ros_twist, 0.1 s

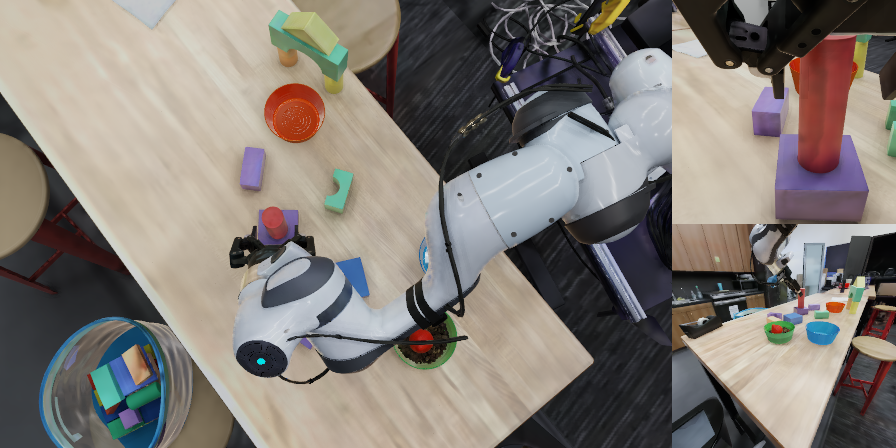R 665 -159 122, -27 -58 -77, -89 45 -2, 70. Camera 668 71 1243, -9 -17 -98, -88 47 0

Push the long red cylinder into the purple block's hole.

twist: {linear: {x: 0.021, y: 0.047, z: 0.106}, angular: {x: 0.00, y: 0.00, z: 0.00}}
gripper: {position: 0.070}
